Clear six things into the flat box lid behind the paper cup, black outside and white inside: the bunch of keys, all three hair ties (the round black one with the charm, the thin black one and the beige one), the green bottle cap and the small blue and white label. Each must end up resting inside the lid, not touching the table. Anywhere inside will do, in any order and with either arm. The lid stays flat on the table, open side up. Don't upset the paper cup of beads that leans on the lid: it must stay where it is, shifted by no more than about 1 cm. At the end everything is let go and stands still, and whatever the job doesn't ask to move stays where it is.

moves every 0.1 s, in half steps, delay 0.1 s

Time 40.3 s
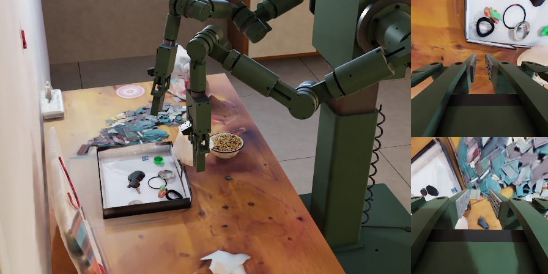C531 R458749712480597484521520596039e527690774 L493749632501600500468500595018e559692619

done
